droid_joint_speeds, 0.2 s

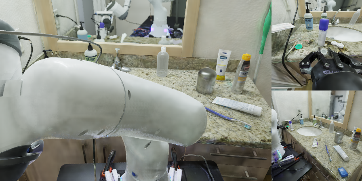R joints 143 57 -62 -137 -37 148 -45, 307 403 17, 91 -20 -37, -22 -98 -1, 37. Camera -402 46 577, 85 -3 -53, -3 -100 0

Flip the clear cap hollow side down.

[0.00, 0.00, 0.00, 0.00, 0.00, 0.00, 0.00, 1.00]
